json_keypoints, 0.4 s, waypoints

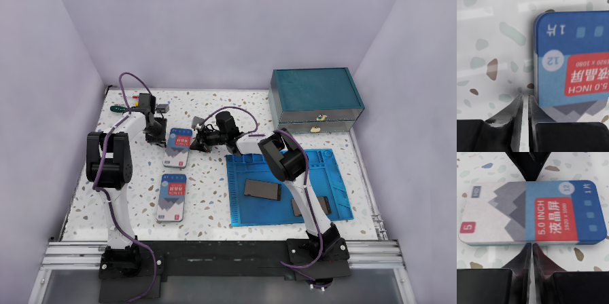R 436 111 30, 15 94 -32, 99 -16 -1, 4. L 460 226 24, 32 -21 -92, -20 -97 15, 4. Camera -158 30 957, 51 -6 -86, -8 -100 2
{"right": {"points": [418.3, -2.0, 67.7, 424.5, 112.4, 30.0, 447.7, 108.6, 29.8]}, "left": {"points": [420.6, 251.0, 134.9, 457.1, 214.6, 25.9, 461.9, 237.9, 22.3]}}

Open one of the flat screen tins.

{"right": {"points": [414.9, -1.3, 65.9, 420.6, 112.8, 27.2, 443.8, 109.0, 26.8]}, "left": {"points": [419.0, 239.8, 129.3, 456.7, 204.9, 20.3, 460.6, 227.3, 16.9]}}
